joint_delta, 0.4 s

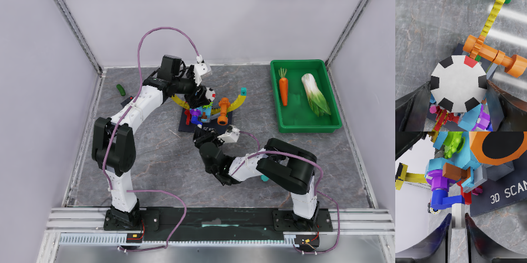R joints 63 112 48 53 56 68, 319 56 109, 98 10 -14, -6 -54 -84, 15. L joints -20 110 91 -23 42 30, 429 35 184, 28 -82 -49, -94 -34 2, 70. Camera -149 24 948, 48 4 -88, 1 -100 -4

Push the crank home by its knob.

R506531528488493509485 L500500499499497502498
